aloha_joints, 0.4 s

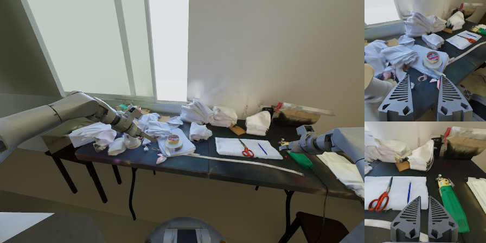R joints -70 -40 17 -85 17 -63 23, 392 -584 81, 71 -9 -70, -12 -99 1, 25. L joints 30 62 53 -93 -56 51 -26, 422 218 140, 50 -44 -74, -66 -75 0, 97. Base. Camera -238 25 592, 89 0 -46, 0 -100 0
[0.516, 1.086, 0.934, -1.629, -0.977, 0.882, -0.447, 0.81, -1.221, -0.706, 0.293, -1.481, 0.301, -1.102, 0.396, 0.21, 0.000, 0.000, 0.000]

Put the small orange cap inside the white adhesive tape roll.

[0.516, 1.086, 0.934, -1.629, -0.977, 0.882, -0.447, 0.82, -1.234, -0.579, 0.388, -1.575, 0.290, -1.206, 0.219, 0.22, 0.000, 0.000, 0.001]
